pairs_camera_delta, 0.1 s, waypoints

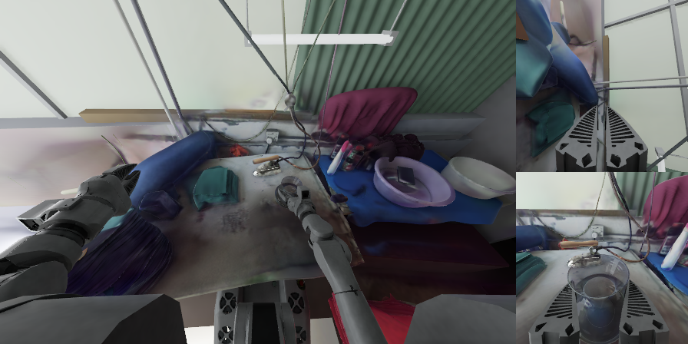R 179 94 787, -8 -33 94, 100 -6 6, 118. L -387 -6 449, -24 -48 84, 0 -87 -49, 17. Base. Head 0 47. Camera 754, 0 -67 -74

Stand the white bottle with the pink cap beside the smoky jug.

R: position x=+1 y=-4 z=-6 rotation rx=-0.4 ry=-0.4 rz=-0.4 grip=+2 | L: position x=+0 y=+0 z=+1 rotation rx=-0.1 ry=+0.4 rz=+0.1 grip=+1 | base forward=+0 left=+0 turn_left=+0.0 | head pan=+0.0 tilt=-0.2
